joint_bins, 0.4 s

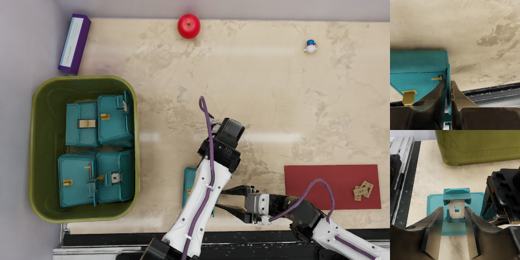R joints 52 105 36 64 -32 -3, 204 103 125, 9 99 -8, 100 -10 -2, 32. L joints -30 113 82 -60 8 -26, 264 108 64, -9 -11 -99, -7 -99 12, 3. Camera 307 199 870, 12 -4 -99, -1 -100 4

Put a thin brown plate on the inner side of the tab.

110 87 95 110 128 133 94 127 128 127 128 128 127 0
